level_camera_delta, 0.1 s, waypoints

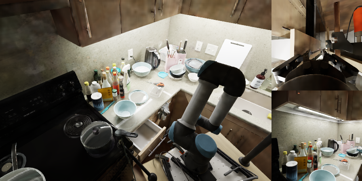R 246 1005 596, -87 26 -42, 44 0 -90, 45. Camera 920, 0 65 76, 100 0 0

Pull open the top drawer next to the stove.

R501499498500499500499
